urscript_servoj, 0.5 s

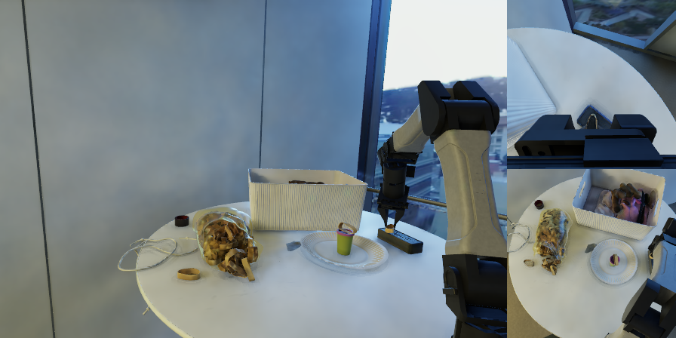R joints -51 117 88 -33 12 21, 277 -367 54, 13 -48 -87, -96 -27 0, 18. Camera -42 478 336, 74 -66 -16, -66 -75 3
servoj([-0.8843, 2.0439, 1.5274, -0.5727, 0.2015, 0.3667])
rq_move(193)

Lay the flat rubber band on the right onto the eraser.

servoj([-0.8970, 2.0502, 1.5292, -0.5649, 0.2021, 0.3666])
rq_move(234)
